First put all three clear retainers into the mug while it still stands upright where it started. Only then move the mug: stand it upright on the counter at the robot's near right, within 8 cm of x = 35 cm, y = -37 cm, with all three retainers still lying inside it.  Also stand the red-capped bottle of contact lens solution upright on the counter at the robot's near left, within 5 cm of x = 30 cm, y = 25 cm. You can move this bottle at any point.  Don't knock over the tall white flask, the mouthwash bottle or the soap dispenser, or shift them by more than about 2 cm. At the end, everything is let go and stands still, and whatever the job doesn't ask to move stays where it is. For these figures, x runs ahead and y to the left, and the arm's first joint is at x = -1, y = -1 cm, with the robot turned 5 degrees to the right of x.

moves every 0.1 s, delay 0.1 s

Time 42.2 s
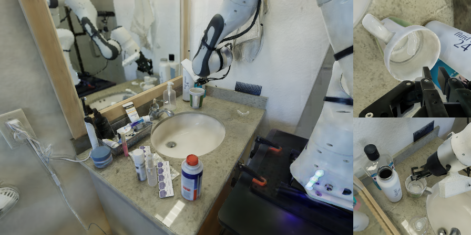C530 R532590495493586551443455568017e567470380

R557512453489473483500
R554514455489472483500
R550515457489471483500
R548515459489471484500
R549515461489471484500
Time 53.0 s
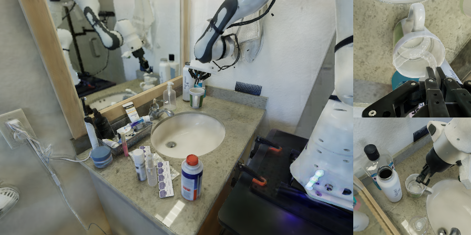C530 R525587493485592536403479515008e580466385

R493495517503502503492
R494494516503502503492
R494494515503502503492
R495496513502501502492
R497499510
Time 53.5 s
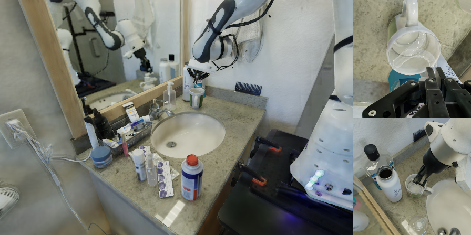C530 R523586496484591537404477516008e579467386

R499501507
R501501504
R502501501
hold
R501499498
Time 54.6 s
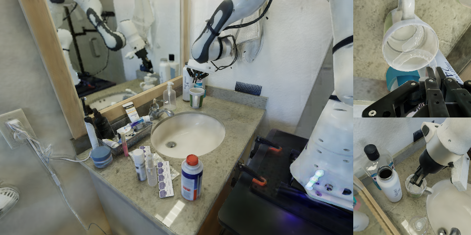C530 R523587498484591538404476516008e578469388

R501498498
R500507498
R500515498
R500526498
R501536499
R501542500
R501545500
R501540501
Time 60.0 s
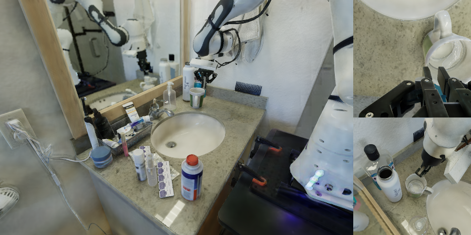C530 R537592490499599515410493542016e578468387

R501499499
hold
hold
hold
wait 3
R499506500500500500511
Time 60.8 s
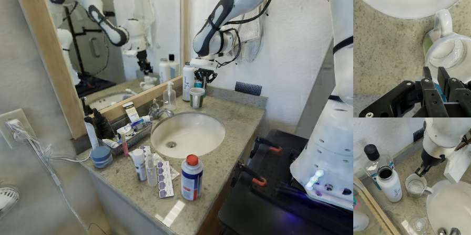C530 R537592490500599515409493542016e578468387

R498513501500500500511
R499523502500500500509
R498531503
R497533504
R496531506
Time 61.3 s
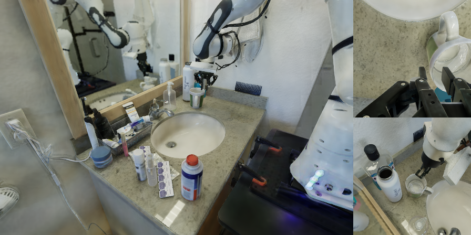C530 R538598489501599514409495542028e576470388

R495522506
R495513507501501503500
R495506507501501503500
R495503507501501503500
R494502506501501503500
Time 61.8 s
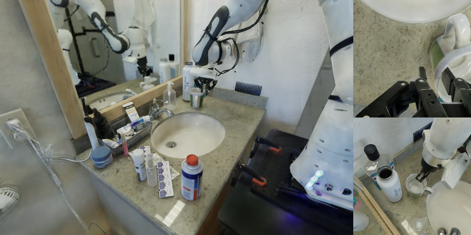C530 R538602489502599514409496541028e575472391

R494503506501501503500
R495503505501501503500
R497503504
R498503503
R499501501
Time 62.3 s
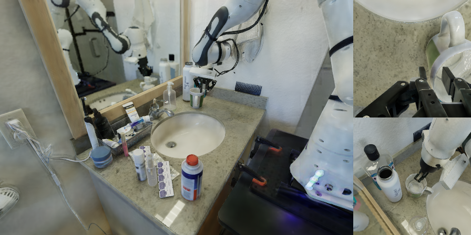C530 R537603491500599515410493543028e575473391

hold
hold
hold
hold
hold
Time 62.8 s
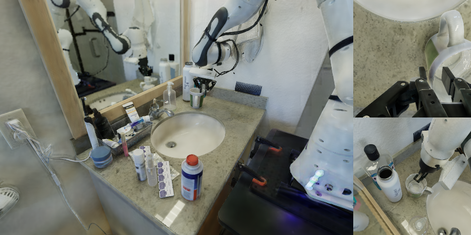C530 R537603491500599515410493542028e574473392

R501499499500500500472
R501499499500500500472
R501499499500500500475
R501499499500500500485
R501499499500500500493
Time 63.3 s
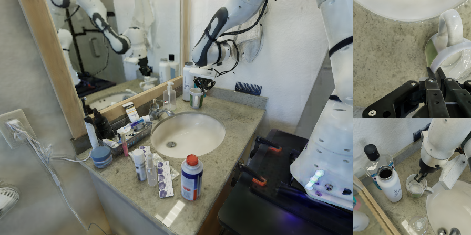C530 R537603491500599515410493542007e574473392

R501499499500500500493
R501499499500500500493
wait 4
R502492495
R504484492
R512473483
R518463476
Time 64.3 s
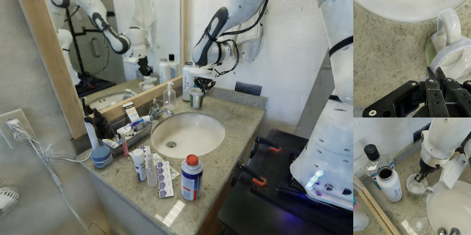C530 R537603490500599515410493542007e575472391

R535468466
R550477458
R564486454
R570492454
R572492457
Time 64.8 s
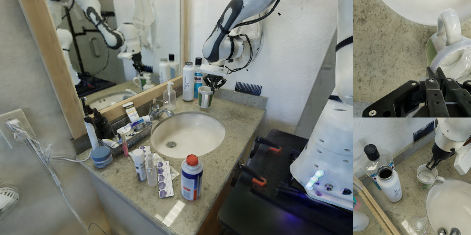C530 R554598479500599514410494543007e584463383

R572490461
R568487467
R564484471
R557483477502498501493
R552482481502498501493
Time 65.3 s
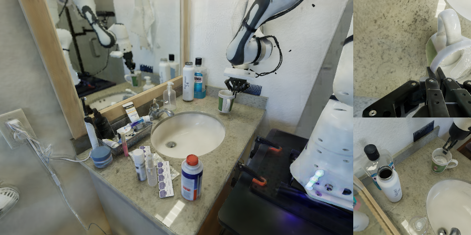C530 R581598467501599513410495544007e596456376

R541490487503498501493
R533498491503498501493
R520508495503498500493
R510515498
R502516502
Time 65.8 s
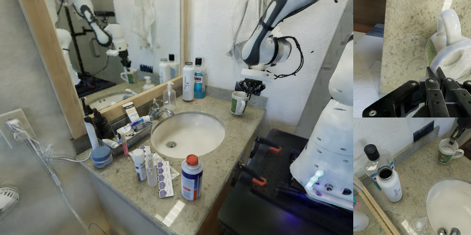C530 R594599462500599514410494543007e601454373

R499516506
R498511508
R498506509
R499501510
R499501509
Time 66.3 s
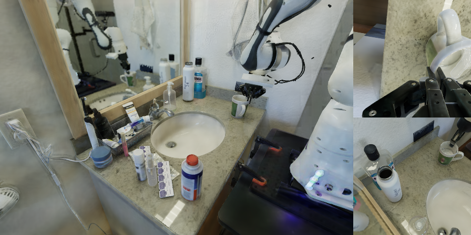C530 R594603461499599514410493542007e600455375

R499500509
R499500508
R499501507
R499501506
R500501505
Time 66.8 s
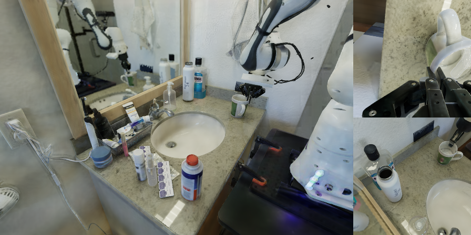C530 R594603462500599515409493542007e599456376

R500501503
hold
hold
hold
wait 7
R500500498499500500533
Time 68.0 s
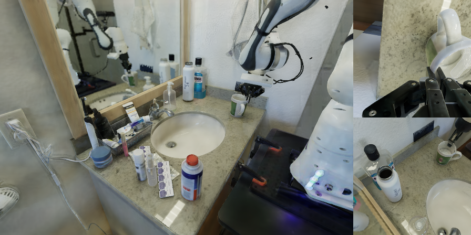C530 R594603463500599516409493542007e599456377

R500500498499500500533
R500499498499500500532
R500499499500500500522
R500491498500500500513
R500483497
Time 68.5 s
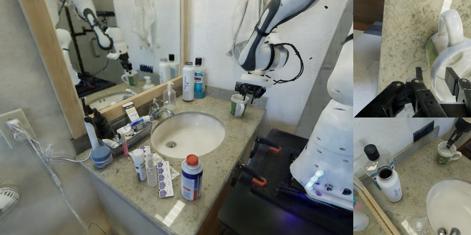C530 R594604463500599515409493542040e600456376

R499469494
R497455490
R491444481
R487439474
R485445469499501502500
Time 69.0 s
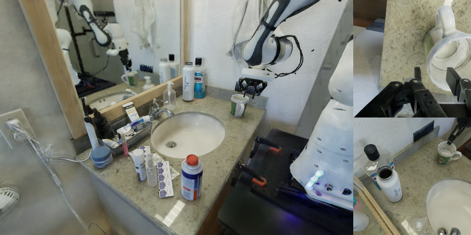C530 R593595464501599516409495541040e604453370

R486453466
R490469471
R494481478
R498491484
R500495488
